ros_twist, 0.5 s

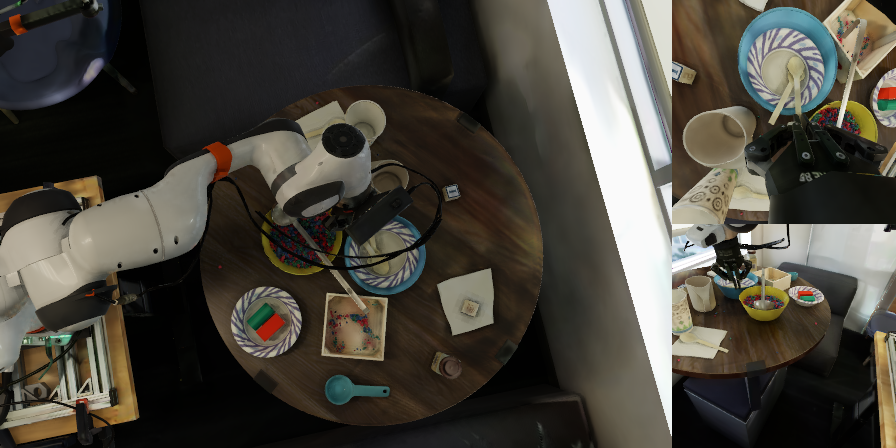R 708 42 84, 1 -25 -97, -87 -48 11, 9. Camera 644 -132 1347, 2 14 -99, 98 -19 0

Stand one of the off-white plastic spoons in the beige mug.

twist: {linear: {x: 0.001, y: 0.000, z: 0.103}, angular: {x: 0.02, y: 0.00, z: -0.02}}
gripper: {position: 0.000}
